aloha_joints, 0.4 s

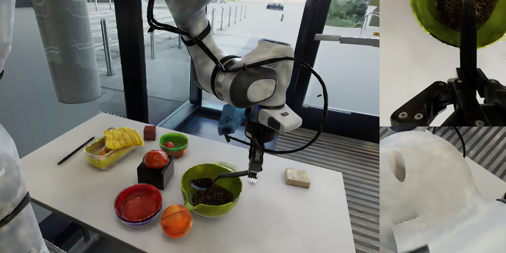R joints -20 18 -12 -129 7 148 43, 458 -290 162, -2 -1 -100, 98 18 -2, 20. Camera -87 -333 596, 80 35 -50, 41 -91 2
[-0.344, 0.320, -0.206, -2.244, 0.119, 2.582, 0.743, 0.23]

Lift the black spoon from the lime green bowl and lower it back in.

[-0.382, 0.412, -0.161, -2.227, 0.179, 2.670, 0.700, 0.00]
